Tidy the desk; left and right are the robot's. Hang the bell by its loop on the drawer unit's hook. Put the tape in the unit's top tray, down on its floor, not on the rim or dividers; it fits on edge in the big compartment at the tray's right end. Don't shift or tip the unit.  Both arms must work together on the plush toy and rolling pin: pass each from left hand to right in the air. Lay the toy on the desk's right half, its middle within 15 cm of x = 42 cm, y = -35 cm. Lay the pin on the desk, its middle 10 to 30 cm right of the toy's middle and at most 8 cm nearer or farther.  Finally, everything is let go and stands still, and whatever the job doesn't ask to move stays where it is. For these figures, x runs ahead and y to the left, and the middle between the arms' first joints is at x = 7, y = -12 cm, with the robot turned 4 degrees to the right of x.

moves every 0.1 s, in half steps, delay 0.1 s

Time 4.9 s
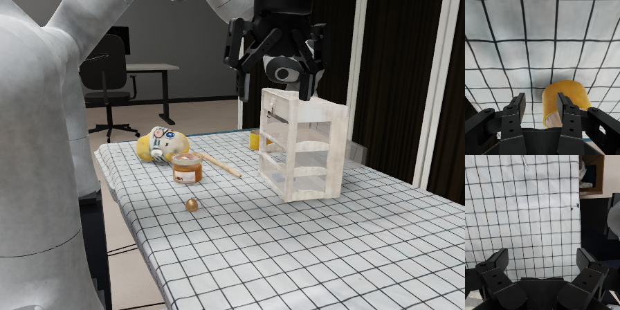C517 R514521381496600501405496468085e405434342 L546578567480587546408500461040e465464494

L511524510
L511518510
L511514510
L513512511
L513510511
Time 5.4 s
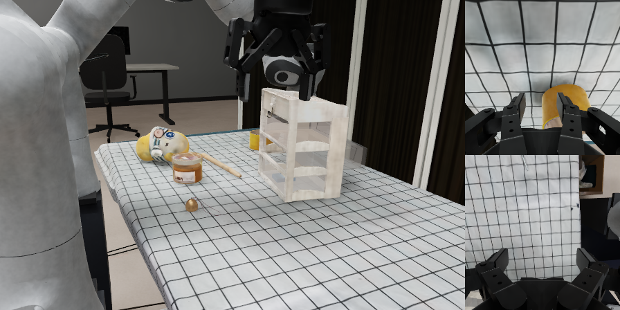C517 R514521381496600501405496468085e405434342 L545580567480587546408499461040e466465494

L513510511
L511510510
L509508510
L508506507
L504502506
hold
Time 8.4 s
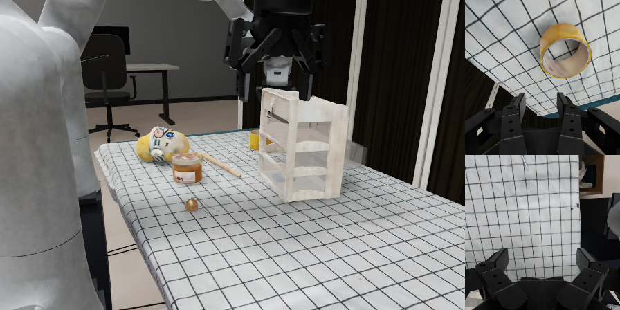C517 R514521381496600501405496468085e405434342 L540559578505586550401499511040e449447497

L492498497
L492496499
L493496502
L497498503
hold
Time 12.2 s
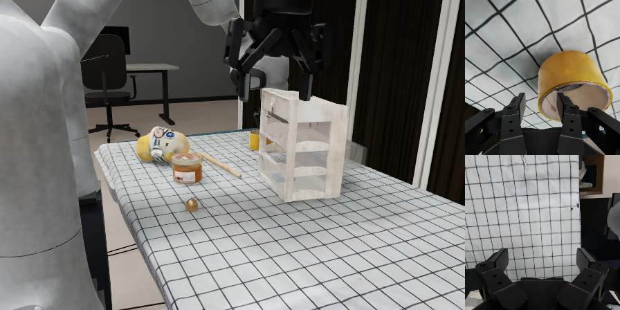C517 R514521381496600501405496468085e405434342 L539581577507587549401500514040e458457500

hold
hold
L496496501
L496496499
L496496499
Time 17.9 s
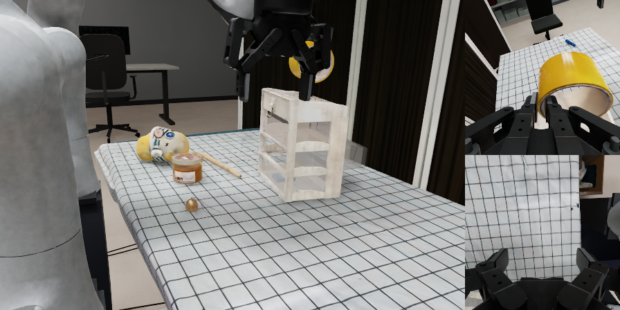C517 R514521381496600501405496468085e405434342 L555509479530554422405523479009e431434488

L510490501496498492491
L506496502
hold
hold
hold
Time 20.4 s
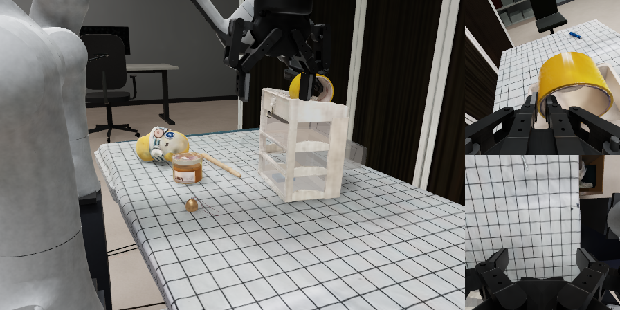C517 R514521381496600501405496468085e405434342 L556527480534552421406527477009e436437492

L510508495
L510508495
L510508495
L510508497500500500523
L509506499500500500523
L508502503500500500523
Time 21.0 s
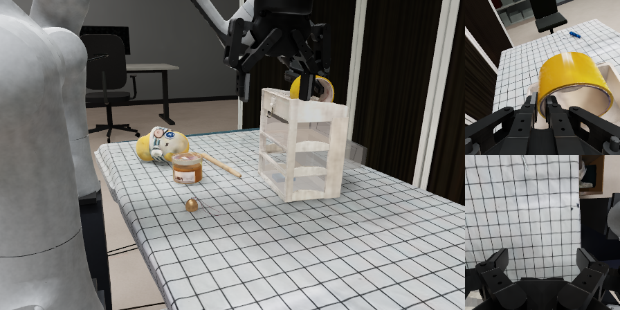C517 R514521381496600501405496468085e405434342 L556528479534552421406527477014e437437492

L505500504500500500514
L504498506
L502498505
hold
hold
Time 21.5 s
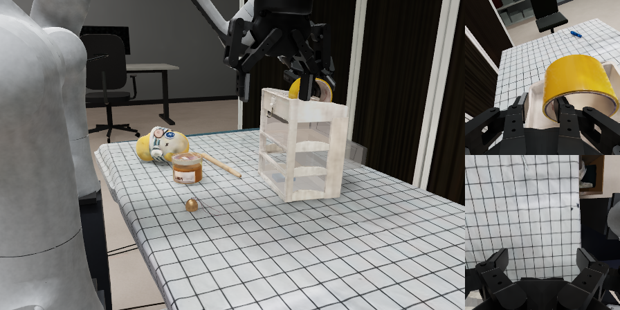C517 R514521381496600501405496468085e405434342 L557528479534552422407527477032e437438492

hold
hold
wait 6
R492512516501494503470 L494488517
R482524532504488508470 L490478535
R464548566508476513473 L486464557
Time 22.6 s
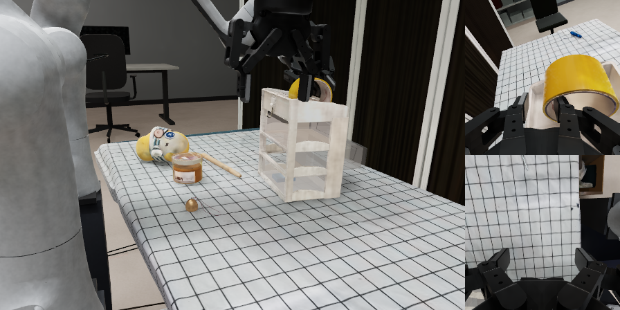C517 R514521381496600501406496467074e406434342 L557528480534551421407527477032e437438492

R449572597512466519488 L481454572
R438592622515456524500 L466454579502502501521
R433606635518452528500 L451456580503502503521
R431612641520450528500 L410468581505502504521
R432614639522450527500 L375480579507502505508
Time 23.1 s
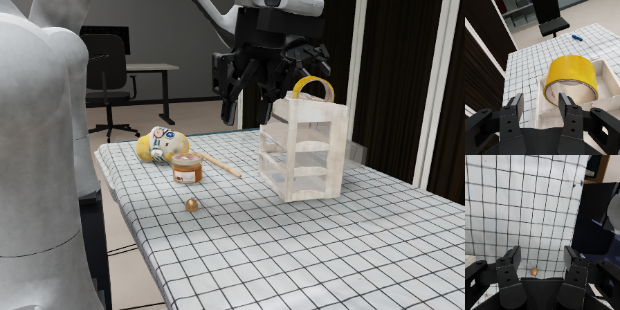C517 R504532399484598507416490446055e414431341 L554520492536548420407528476049e435437495

R432612637522450527500 L344498583516504503500
R433612635523452525500 L321512586525506502500
R435610636526454524500 L314528587535510502500
R437606637526454524500 L314536587544512503500
R446596629526458522500 L320548585552518503500
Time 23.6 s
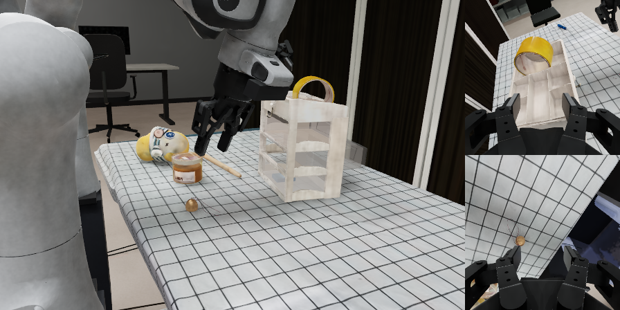C517 R489551424465593515439490421055e434426351 L531521512533557424406530481053e425433494

R455590622525462519500 L325556582558520504500
R467578605520470516500 L331566583563522503500
R474568591517474512500 L334572581566524504500
R482552570514482509500 L334576581568528505500
R486540557513486507500 L332576581569530508500
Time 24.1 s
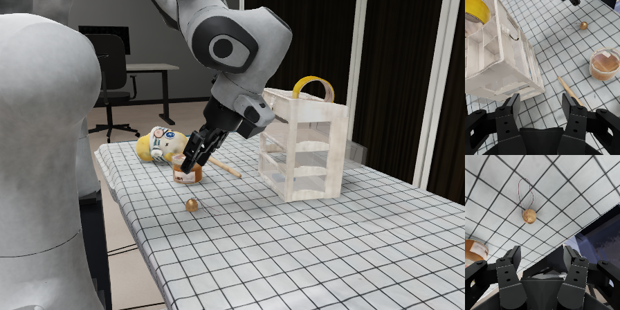C517 R480565442452586518459496409055e450428368 L502532531523580445405531505053e413428487

R493526538509492503500 L332576579569532509500
R499516527506496500500 L333574577566534513500
R500510519 L344568570561534513500
R500506517 L357562564557532514500
R498508516 L380550551548528513500
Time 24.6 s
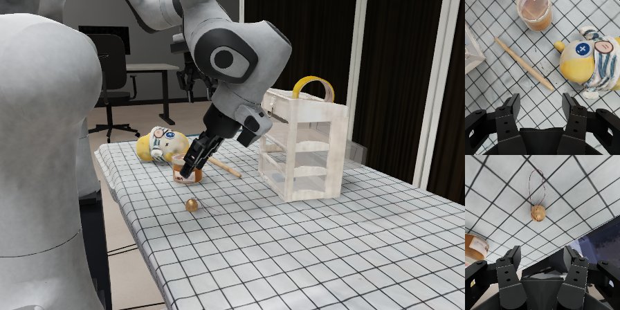C517 R478568446449584519463499407055e454429373 L475547548509597477407517533053e405426481

R499508515 L396540542543526511500
R498508512 L422526528533522509500
R499508508 L440516519525518507500
R501508504 L459506509518512504500
R501504503 L471498505514508503500
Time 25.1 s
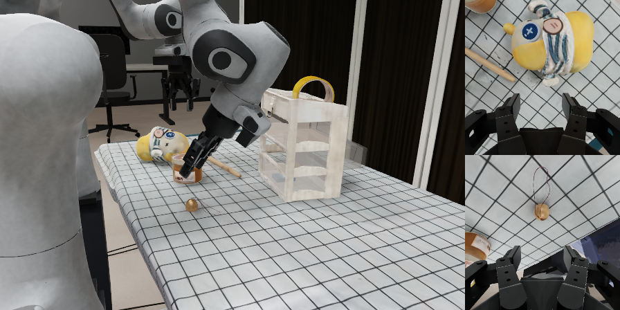C517 R478568448450584520463500407055e454430374 L460555556501600495411504545053e403426479

L478494501512506502500
L478492501510506501500
L481494500510506501500
L479494499510506501500
L482494498508504501500
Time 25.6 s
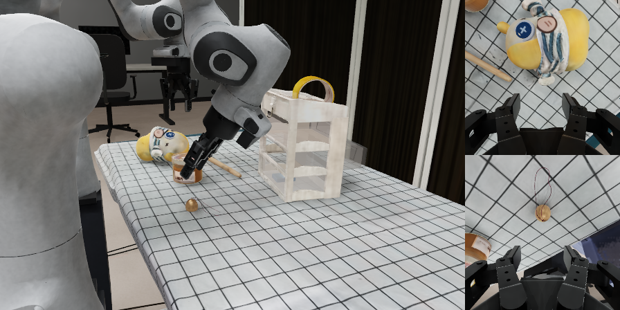C517 R478569448450584520463500407055e454430375 L459555557500600497412502547053e402426478

L489496496506502500500
L495496496
hold
hold
L503502503
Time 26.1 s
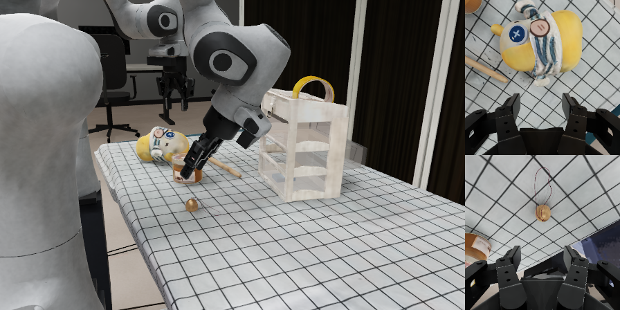C517 R478569448450584520463500407055e454430375 L457554556500600501413500549053e400426475

L503504503
L503504503
L503504503
L503504503
L503504503
L503504503
R501520498 L503504503
R499542497499498502500 L503504503
R499564497 L503502503
R499580496497496501500 L503502503
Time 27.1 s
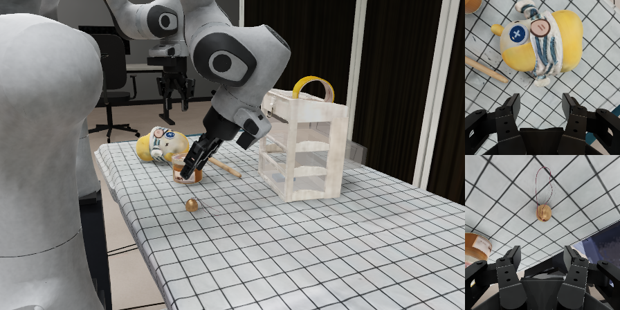C517 R478570448449584521463501407055e455430376 L457554556500600501413500549053e400426475

R499576497 L503500503
R500570500 L503498503
R502558507 L501498503
R505550510
R504542512
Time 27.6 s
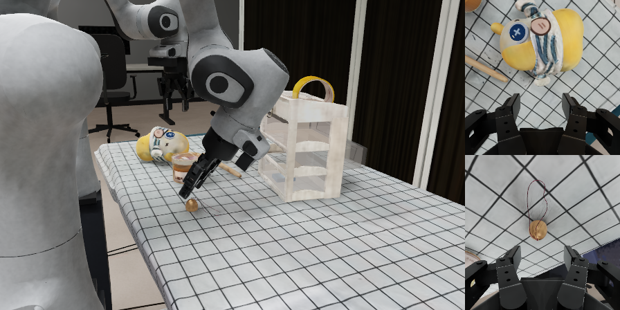C517 R478580446449584519464499407055e460434382 L457554556500600501412500548053e401426476

R505538510
R505536510
R506536508
R504536508
R504534508
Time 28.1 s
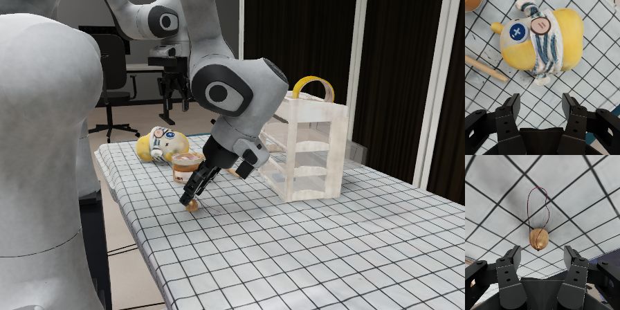C517 R478584447449584519464499407055e462436385 L457554556500600501412500548053e401426476

R504528508
R504522508
R506518508
R506516508
R504514508
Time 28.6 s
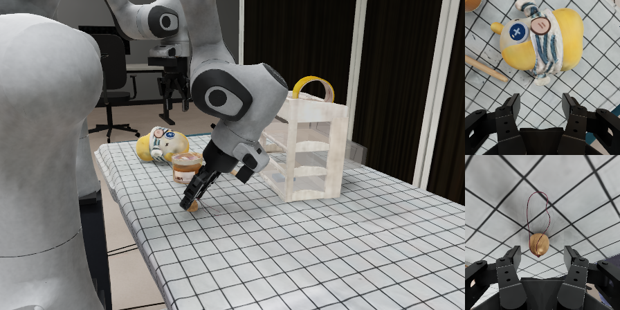C517 R478586447449584519464499407055e464437387 L457554556500600501412500548053e401426476

R502512505
R502508501
hold
hold
R500496500
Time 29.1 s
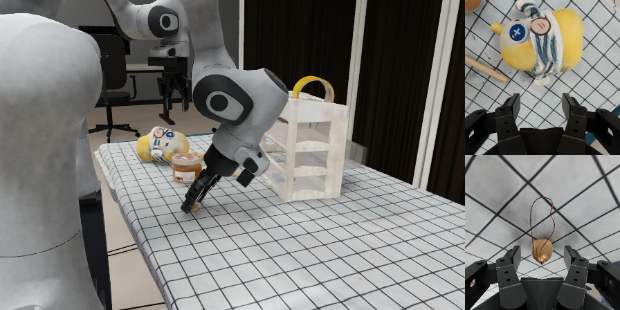C517 R478589448449584519465499406055e465438389 L457554556500600501412500548053e401426476

R500494500
R498494499
R498494499
R498496499
R498496499
R498496499
R499496497
R499496497501500498460
R499496497501500498460
R499496497501500498460
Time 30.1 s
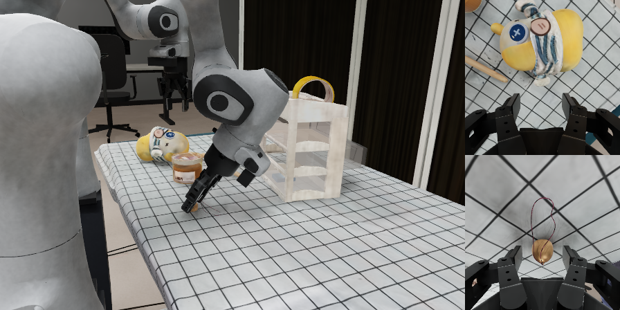C517 R478589448449584519465499406044e465438389 L457554556500600500412500548053e401426476

R499496497500500500464
R499496497500500500475
R497498497500500500474
R497498497500500500474
R497498497
R497498497
R497498497
hold
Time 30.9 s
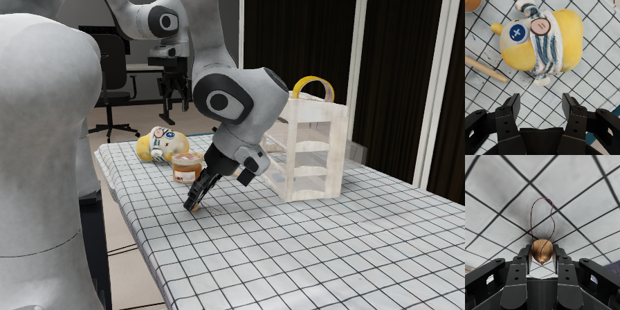C517 R478588448449584519465500406026e465438388 L457554556500600500412500548053e401426476

hold
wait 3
R502478501
R502454501
R512416515499498497490
R519384524495496496490
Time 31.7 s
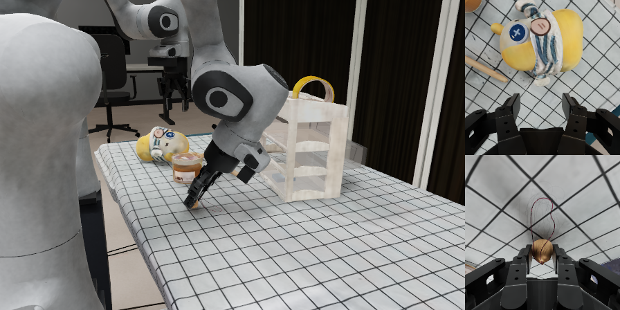C517 R478586449449584520465501406026e463437386 L457554556500600500412500548053e401426476

R531394528485488478490
R537416532477482462490
R545440546476474449490
R548460562476468441490
R556470575482466436490
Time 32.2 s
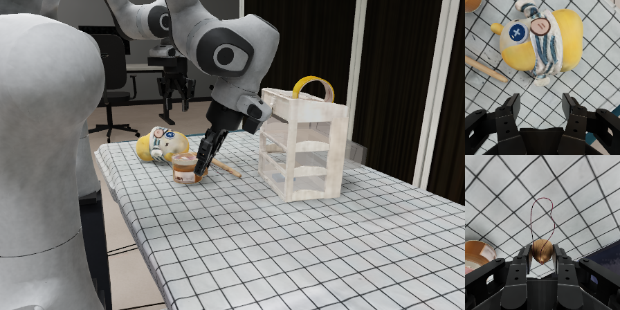C517 R484568454465593508476500403026e454431378 L457554556500600500412500548053e401426476

R564474582487464434490
R569474582495464430490
R573474581500464428490
R571476576504468429490
R568478571505470432490
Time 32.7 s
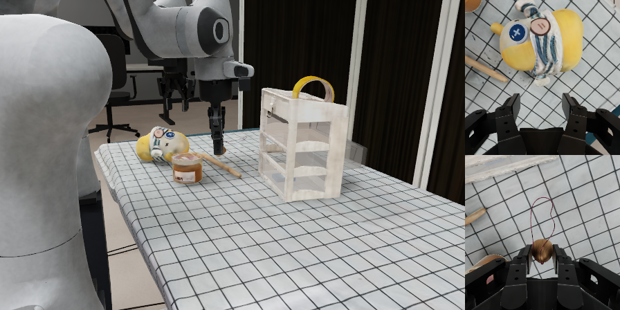C517 R494561467510600501501501400026e451430379 L457554556500600500412500548053e401426476

R563482567508476435490
R562484564510480436490
R557488560512486443490
R553494561512490447490
R547500555510492459490
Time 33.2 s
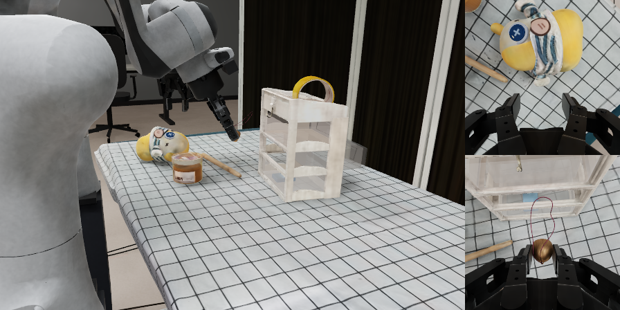C517 R502554476548587512518503402026e450431380 L457554556500600500412500548053e401426476

R543504547508496467490
R539506535504500476490
R535508527502502484490
R532508524500502487490
R531508521500502489490
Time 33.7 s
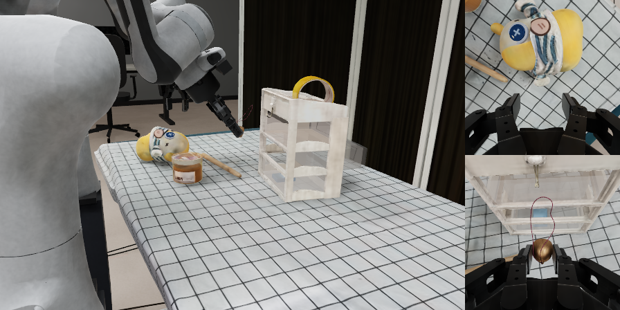C517 R505553480559579517522505403026e450431382 L457554556500600500412500548053e401426476

R529508521500502489490
R529510521501502490490
R523512519501502492490
R514512514
R507508509
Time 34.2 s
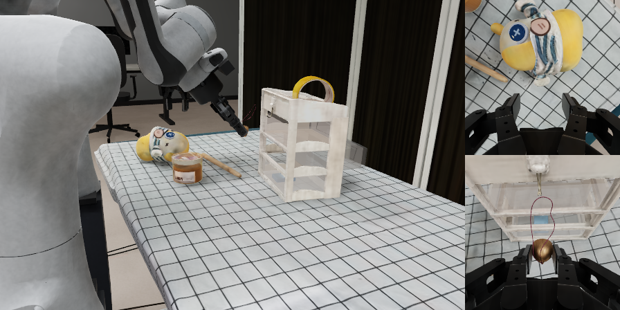C517 R508554482562577517522504402026e450432384 L457554556500600500412500548053e401426476

R502500505
R500494500
R499492496
R498492493
R498494493
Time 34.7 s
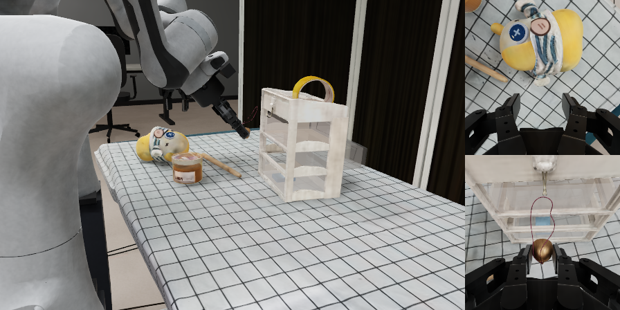C517 R509555484563576517521504402026e451434387 L457554556500600500412500548053e401426476

R498494493
R496494492
R496494492
R496494492
R496494492
R496496492
R496500492
R498502493
R499502496
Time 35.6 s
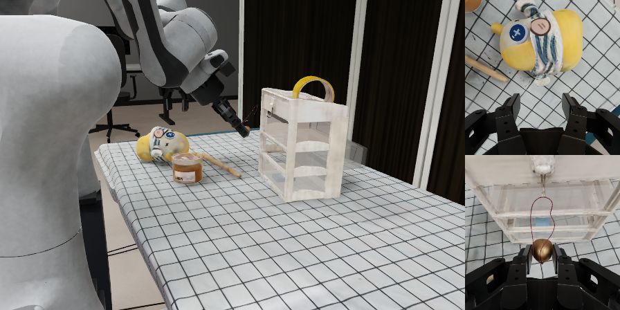C517 R508554483563576517521504402026e451433386 L457554556500600500412500548053e401426476

hold
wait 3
R513504507
R525508509
R536512513
R543516517
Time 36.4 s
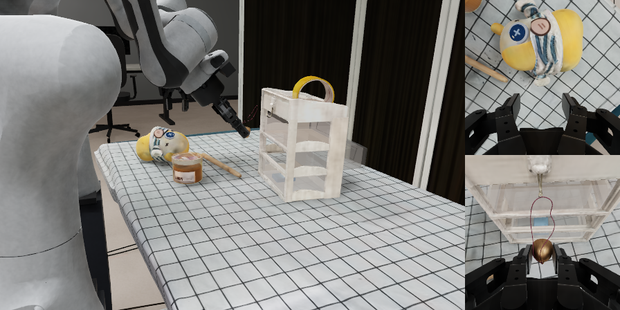C517 R509554482563576517521504402026e451433386 L457554556500600500412500548053e401426476

R539518522
R535522527
R529526531
R527526533
R521526531501496504490
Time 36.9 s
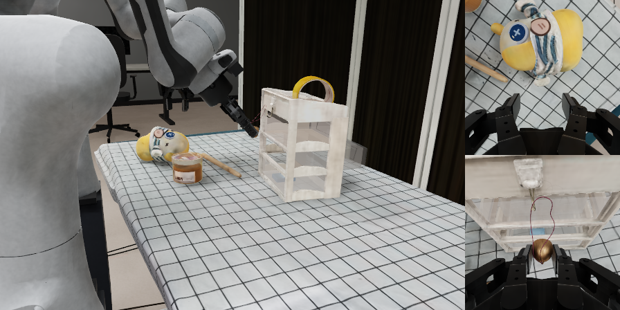C517 R514554481564575516520504402026e452433386 L457554556500600500412500548053e401426476

R517524529499496504490
R514522526499496504490
R512520526499496504490
R512524526499496504490
R512528526499496504490
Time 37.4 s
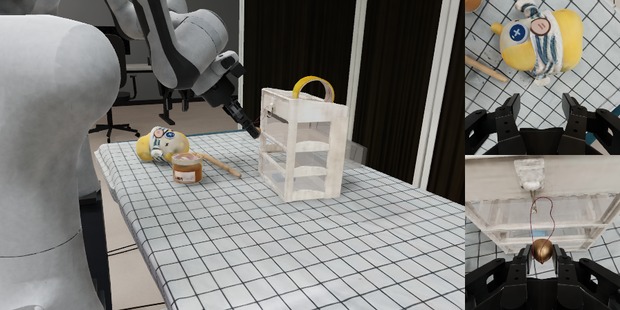C517 R515555482564575516520504402026e453434387 L457554556500600500412500548053e401426476

R511528523
R510528520
R508522520
R509520518
R507518517
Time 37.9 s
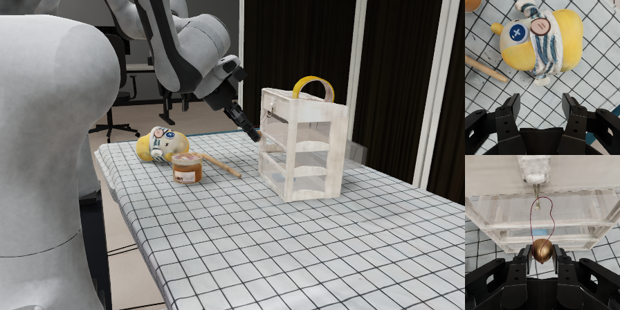C517 R516557483563576516520504402026e454435390 L457554556500600500412500548053e401426476

R507518515
R507518515
R507518515
R507518515
R507520515
